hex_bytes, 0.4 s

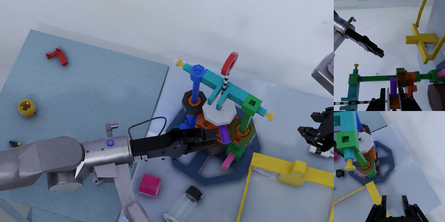R 249 845 349, -41 82 41, 69 -1 72, 29. L 74 879 337, 98 0 18, 0 100 1, 24. Camera 1031, 0 91 41, 100 0 0

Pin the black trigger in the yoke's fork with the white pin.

5CF913A5D85E28667E94C7AD8F73A658F92BA87A4D
